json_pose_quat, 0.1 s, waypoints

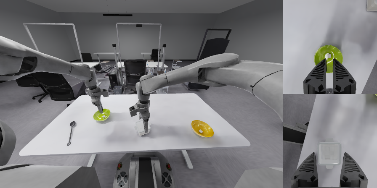R 279 16 67, 0 -1 -100, 93 35 0, 119. L 402 391 92, 0 0 -100, -93 -36 0, 28. Base. Camera -114 27 616, 84 1 -55, 1 -100 0
{"right": {"position": [0.279, 0.016, 0.067], "rotation": [0.001, 0.568, 0.823, -0.002], "gripper": 0.119}, "left": {"position": [0.402, 0.391, 0.092], "rotation": [0.000, 0.825, -0.565, 0.000], "gripper": 0.028}, "base": [0.000, 0.000, 0.000]}

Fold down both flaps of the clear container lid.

{"right": {"position": [0.287, 0.020, 0.081], "rotation": [0.001, 0.522, 0.853, -0.003], "gripper": 0.120}, "left": {"position": [0.403, 0.391, 0.091], "rotation": [0.000, 0.825, -0.565, 0.003]}}
